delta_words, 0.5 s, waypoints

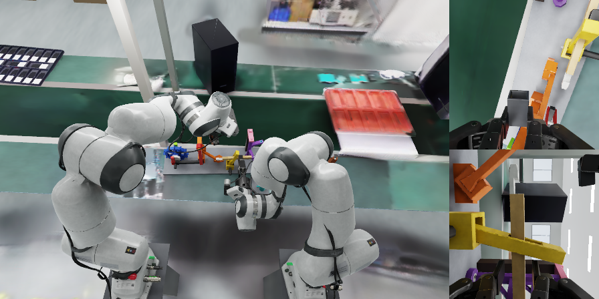R 107 1077 614, -5 0 100, -1 -100 0, 38. L -39 974 670, -12 97 20, 24 22 -94, 24. Camera 1185, 2 85 53, 100 -2 0

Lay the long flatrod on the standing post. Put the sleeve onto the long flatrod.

R up 1 near 1 tipaway 0 L right 0 tipaway 0 close 24
